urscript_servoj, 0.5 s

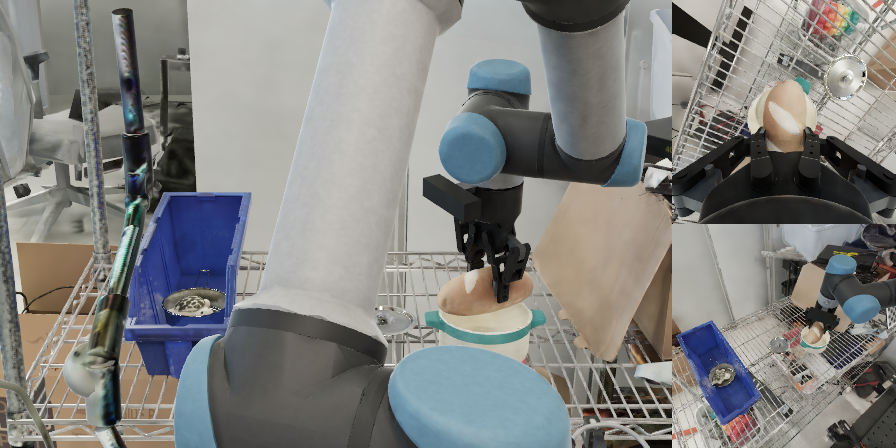R joints -198 -50 92 -138 -89 -140, 698 -78 97, 11 -1 -99, 85 53 9, 44. Camera -595 68 665, 94 4 -35, 4 -100 0
servoj([-3.4541, -0.8744, 1.6102, -2.4100, -1.5493, -2.4363])
rq_move(123)

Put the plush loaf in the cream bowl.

servoj([-3.4509, -0.8557, 1.6122, -2.4198, -1.5508, -2.4332])
rq_move(26)
